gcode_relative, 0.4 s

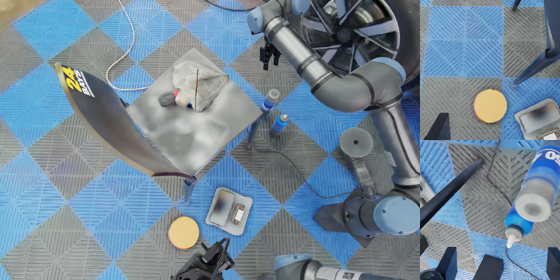R 683 -445 390, -47 38 -80, -9 -92 -38, 70. L 370 299 756, 49 3 -87, 3 -100 -2, 88. Camera 400 207 1383, 22 -21 -95, -70 -72 0

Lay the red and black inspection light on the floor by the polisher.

T1 G91 G1 X11.8 Y10.8 Z59.2 A-1.8 B-9.7 C12.9 S70.0
